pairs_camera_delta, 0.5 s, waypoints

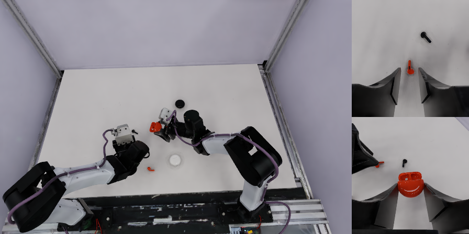R -77 46 917, -92 -16 37, 30 -88 37, 49. L -209 130 928, -26 -43 86, 95 -25 16, 34. Camera 918, 0 -50 -86

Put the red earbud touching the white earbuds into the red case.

R: position x=+0 y=+0 z=+0 grip=-42 | L: position x=+2 y=+15 z=+26 rotation rx=-0.3 ry=+3.2 rz=+4.5 grip=+1
